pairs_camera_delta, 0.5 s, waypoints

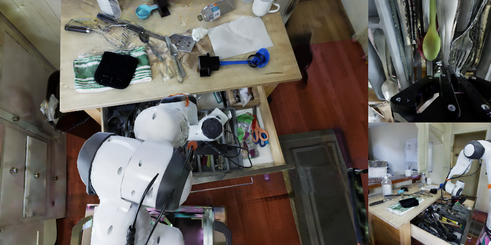R 92 36 1093, 1 5 100, -100 3 1, 8. Camera 933, 0 -31 -95

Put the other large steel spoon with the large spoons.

position x=-2 y=+1 z=-2 rotation rx=-0.1 ry=-0.1 rz=-0.1 grip=-7
